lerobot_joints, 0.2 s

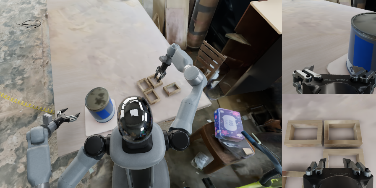R joints -132 -64 74 46 61 20 -83, 586 -188 878, -19 39 -90, 91 41 -2, 43. L joints 137 -49 -111 -122 -58 29 46, 301 440 951, 75 -33 -57, -40 -92 1, 101. Camera -190 -9 1937, 52 -3 -86, -7 -100 -1
{"right_j1.pos": -131.8, "right_j2.pos": -64.3, "right_j3.pos": 74.3, "right_j4.pos": 46.4, "right_j5.pos": 60.8, "right_j6.pos": 19.8, "right_j7.pos": -83.3, "right_grip.pos": 43, "left_j1.pos": 136.8, "left_j2.pos": -48.7, "left_j3.pos": -111.3, "left_j4.pos": -122.0, "left_j5.pos": -58.3, "left_j6.pos": 28.8, "left_j7.pos": 46.5, "left_grip.pos": 100}

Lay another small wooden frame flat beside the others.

{"right_j1.pos": -129.6, "right_j2.pos": -61.8, "right_j3.pos": 69.9, "right_j4.pos": 48.0, "right_j5.pos": 62.5, "right_j6.pos": 23.0, "right_j7.pos": -83.4, "right_grip.pos": 44, "left_j1.pos": 136.8, "left_j2.pos": -48.7, "left_j3.pos": -111.3, "left_j4.pos": -122.0, "left_j5.pos": -58.3, "left_j6.pos": 28.8, "left_j7.pos": 46.5, "left_grip.pos": 100}
